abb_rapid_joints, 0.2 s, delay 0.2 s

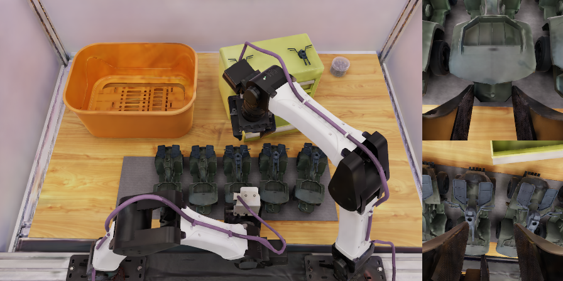R joints 39 109 106 -70 10 31, 314 -69 172, 32 4 -95, 12 -99 0, 51. L joints -89 117 70 -41 -66 -88, 148 -42 42, 91 2 -42, 2 -100 -1, 42. Camera -183 21 969, 51 2 -86, 1 -100 -1
T_ROB_R: MoveAbsJ [39.1,109.0,105.8,-69.9,9.5,30.8], vmax, fine, tool0;
T_ROB_R: g_MoveTo 51.0;
T_ROB_L: MoveAbsJ [-88.7,117.2,69.8,-41.3,-66.0,-88.0], vmax, fine, tool0;
T_ROB_L: g_MoveTo 42.0;

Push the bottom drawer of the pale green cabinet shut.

T_ROB_R: MoveAbsJ [29.7,101.8,94.3,-55.4,6.2,14.6], vmax, fine, tool0;
T_ROB_R: g_MoveTo 23.5;
T_ROB_L: g_MoveTo 68.6;
